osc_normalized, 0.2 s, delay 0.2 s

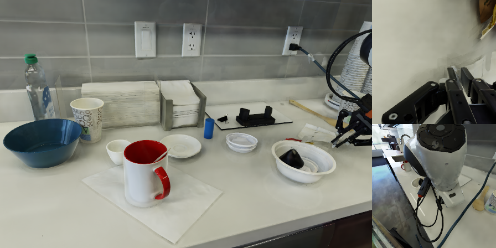R 407 -311 30, 47 6 -88, 88 9 47, 11. Camera 213 495 401, 66 -60 -45, -64 -76 6

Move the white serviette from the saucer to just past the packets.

[0.000, 0.001, -0.001, 0.000, 0.000, 0.000, 1.00]
